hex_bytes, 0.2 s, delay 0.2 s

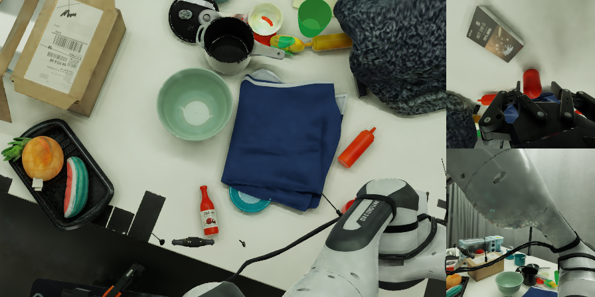R 281 1279 138, -29 90 32, -77 -2 -64, 69. Camera 1322, 0 98 22, 100 0 0

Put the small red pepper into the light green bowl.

7FF8027FB80080080038B
